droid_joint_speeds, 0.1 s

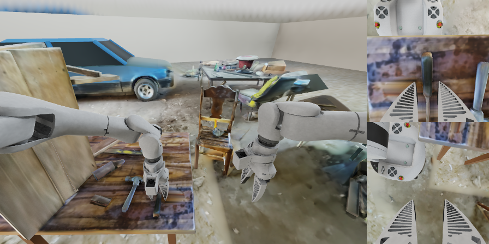R joints 37 -70 -97 -132 1 -52 78, 420 -236 146, 1 0 -100, 98 18 1, 71. L joints -40 39 117 -94 20 -31 -58, 464 136 28, 0 0 -100, 0 100 0, 50. Base. Camera 48 25 667, 87 0 -50, 0 -100 0

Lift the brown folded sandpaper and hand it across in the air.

[0.00, 0.00, 0.00, 0.00, 0.00, 0.00, 0.00, 0.41, -0.19, 0.20, -0.02, -0.34, -0.26, 0.14, -0.26, 0.39, 0.000, 0.000, 0.00]
